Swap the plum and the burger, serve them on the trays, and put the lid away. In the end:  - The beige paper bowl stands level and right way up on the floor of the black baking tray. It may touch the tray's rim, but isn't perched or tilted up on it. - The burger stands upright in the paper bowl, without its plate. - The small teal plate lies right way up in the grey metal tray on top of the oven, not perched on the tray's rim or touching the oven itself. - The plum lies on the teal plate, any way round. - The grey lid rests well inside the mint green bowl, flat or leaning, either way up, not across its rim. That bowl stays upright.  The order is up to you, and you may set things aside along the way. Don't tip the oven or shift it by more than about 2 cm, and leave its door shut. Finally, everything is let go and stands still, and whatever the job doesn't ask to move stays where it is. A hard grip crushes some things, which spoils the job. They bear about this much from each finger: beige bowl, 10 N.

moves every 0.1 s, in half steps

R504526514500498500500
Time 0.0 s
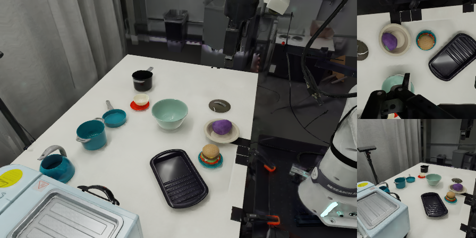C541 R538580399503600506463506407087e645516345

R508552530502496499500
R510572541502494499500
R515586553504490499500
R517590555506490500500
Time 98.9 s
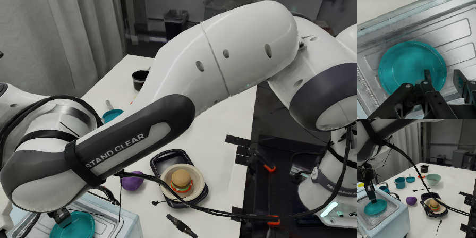C541 R434640318500600500426500567037e551549336

hold
hold
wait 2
R504458507500502500500
R508416515500504500500
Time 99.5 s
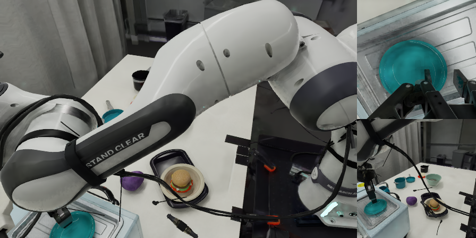C541 R434640318500600500426500567037e551548336

R519412541500506500540
R528422565500508500540
R535448578501510498540
R542486588502510499540
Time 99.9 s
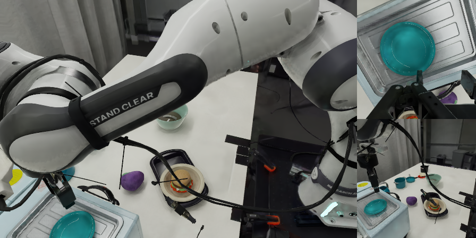C541 R437627326500600499429500570061e556541339

R546510589502508499531
R545524585502508501522
R539532585501506502514
R537536585503508505500
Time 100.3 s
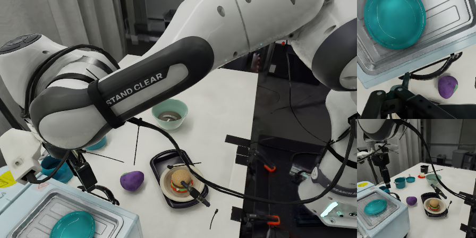C541 R444630337503600499432502573088e559536343

R534536581503506505500
R532540579503508505500
R530544578503506505500
R527544575502506507500
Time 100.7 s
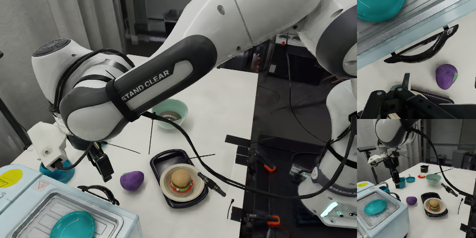C541 R450637350503600500435502576088e562533346

R525548575502506507500
R523550574500508506500
R522550572500508506500
R519554569500508506500
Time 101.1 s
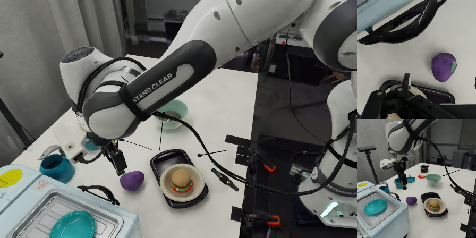C541 R456645361504600500438502578088e563532349

R517558566500508506500
R513560560500508506500
R508568557502508507500
R503574553502506507500
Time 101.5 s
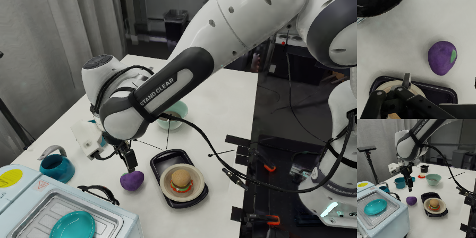C541 R461654370503600499441503581088e562532351

R498578547502506507500
R491562537502504507500
R483556528502504507500
R478548518502504507500
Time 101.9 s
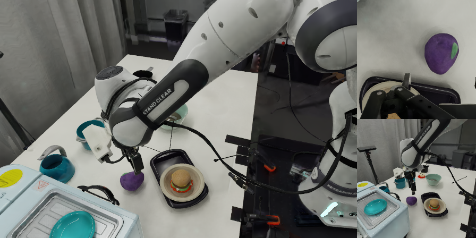C541 R464663374503600499443503582088e560534352

R475546513502502507500
R476542511502502507500
R476538511502502507500
R476534511503502505500
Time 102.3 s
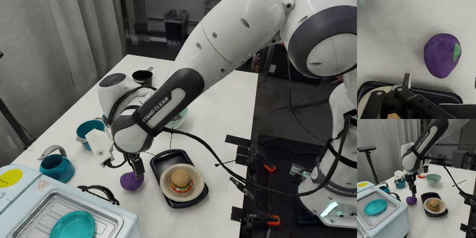C541 R464669375503600499444502583088e558536352

R476530511503500505500
R474528511502500507500
R472526510502502507500
R472526510502502507500
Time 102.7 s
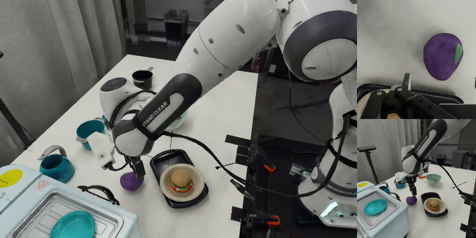C541 R464672375503600499445502583088e556538352

R474520509502500507500
R472514508502500507500
R472510508502500507500
R473508506500500506500
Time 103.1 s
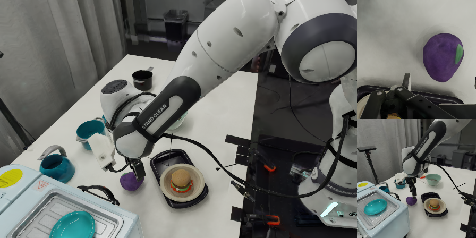C541 R464673375503600500445502583088e556538352

R473508506
R475508507
R477506508
R481506507
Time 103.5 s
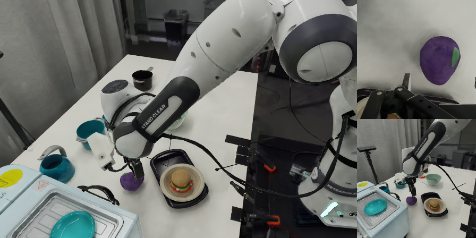C541 R462673376501600500445501583088e555539352

R486504504
R491502501
R496500499
hold
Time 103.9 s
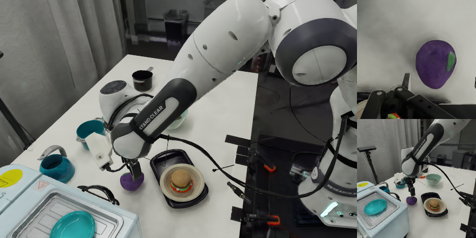C541 R460674376500600500445500583088e554540352

hold
R504498499
R504498499
R504498499
R504498499
R504498499
R504498499
R504498499
R504498499
R504498499
R504498499
R504498499
R504498499
R499506496
R494514492
R494532494
R494548494
R492556498
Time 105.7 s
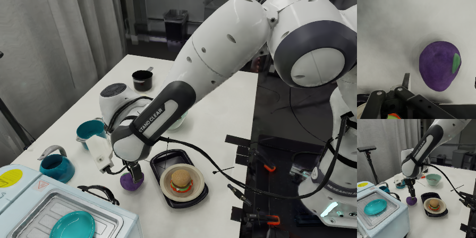C541 R461677375501600499445501584088e553541352

R487556500
R484546504
R480538504
R477532506
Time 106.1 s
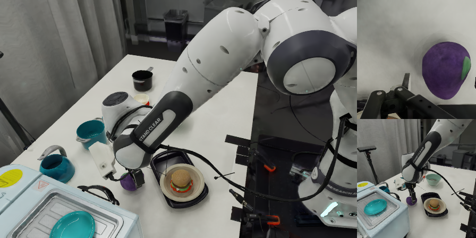C541 R462683375502600499445502584088e551544352

R477528506
R477528506
R478524504
R480526504
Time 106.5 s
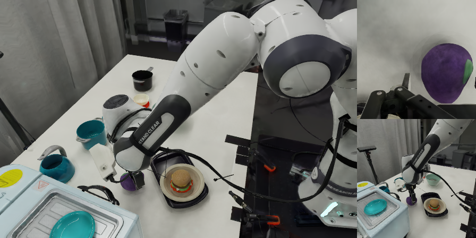C541 R462685375502600499445502584088e550546352

R480526504
R480522504
R480518504
R478514504
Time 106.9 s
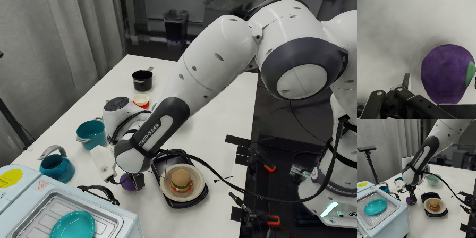C541 R462686375502600499445501584088e549547352

R478512504
R482510503
R489510503
R494506500502500501460
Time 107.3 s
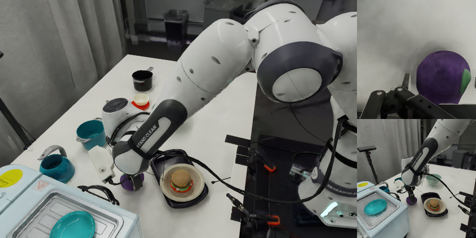C541 R460688376500600500445500583087e548548352

R498502499502500501460
R501498498500500500460
R502496499501500498460
R502496499501500498460
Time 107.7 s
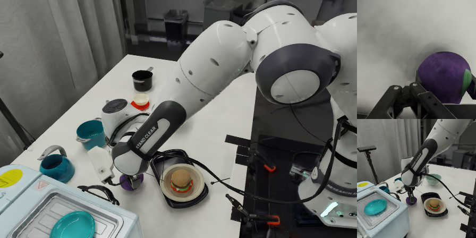C541 R459688376500600500445500583060e548549352

R504496499501500498460
R504498499501502498460
R506498500501502498460
R506498500
R506498500
R506498500
R506498500
R506498500
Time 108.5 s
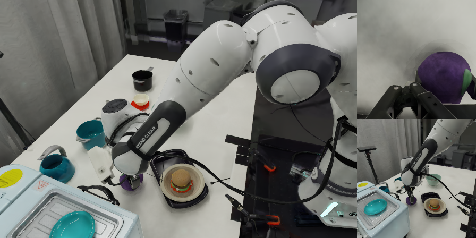C541 R459688376500600500445500583060e548549352

R506498500
R504498499
R504498499
hold
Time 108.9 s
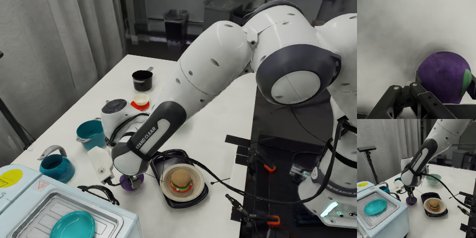C541 R459688375501600500445500584060e548549352

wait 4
R502470501500498500490
R500442500
R498402493500494500490
R498370487500492500490
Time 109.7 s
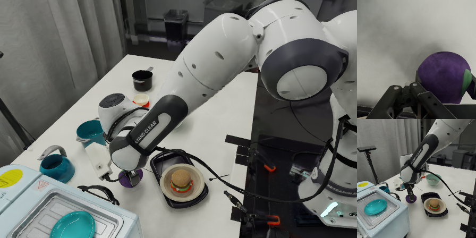C541 R459684376501600500445500584060e549547352

R498354472500490500490
R499350462500490500490
R496358451500490500490
R494366444502492501490
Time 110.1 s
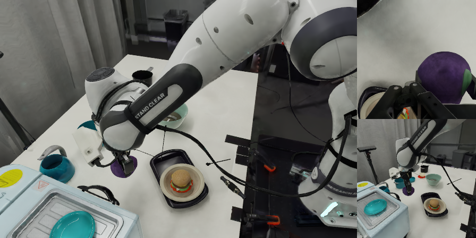C541 R457659369501600499441501581060e559535350

R490376436502492501490
R483380432502492501490
R477384426502490501490
R469386424504490501490
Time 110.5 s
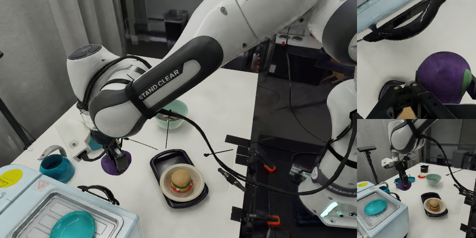C541 R457643360501600499438502578060e565530348

R464392420504492501490
R461396415504492501490
R459402408502492501490
R457406403501490502490
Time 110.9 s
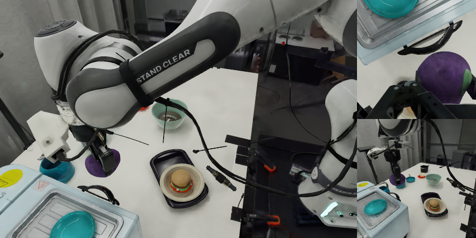C541 R453625345501600499434502575060e568527345

R452416397501490502490
R449422392503490503490
R449446394504492501490
R445468399504494501490
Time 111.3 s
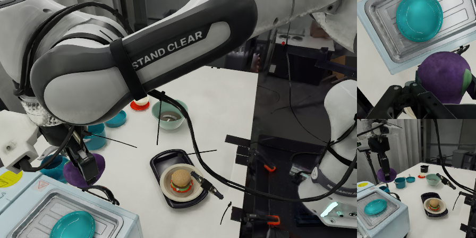C541 R450612328501600498431502572060e568528342

R444490410504494501490
R444526422504494501490
R446554429504494501490
R452568439504494501490
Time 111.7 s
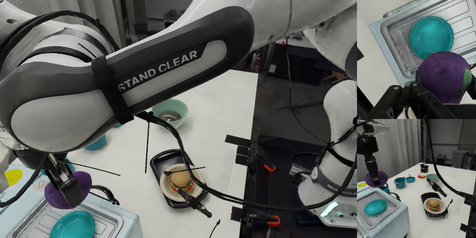C541 R447614317501600499429502571060e564533338

R458584454504494501490
R460586467501494502490
R461582478500494506490
R461568484500496508490
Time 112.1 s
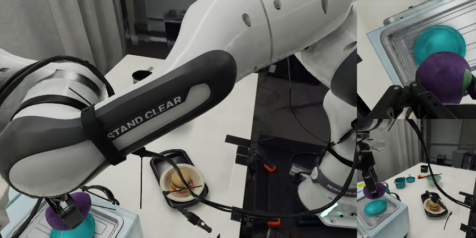C541 R445625312504600501428502569060e559538335

R466558488498496508490
R472548489498496508490
R474544490498496506490
R476540490498496506490
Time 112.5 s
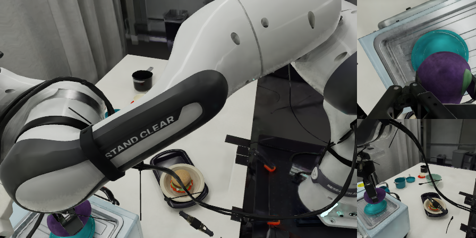C541 R444631312504600502428501569060e558540334

R476536489496496507490
R476536490496496507490
R478534489496496507490
R480534490496496507490
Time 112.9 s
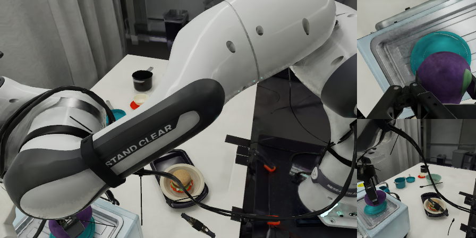C541 R444633312503600502428501569060e557541334

R480530490496496507490
R480526490496496505490
R480520492496496505490
R478516491496496505490
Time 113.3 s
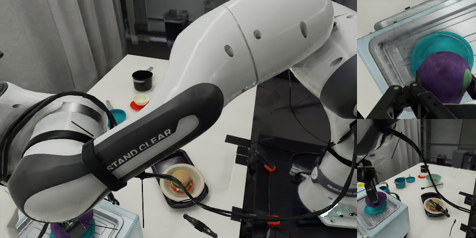C541 R444635312503600502428501569060e557541334

R478514491496496507490
R478514491496496507490
R481514492496496505490
R487512496
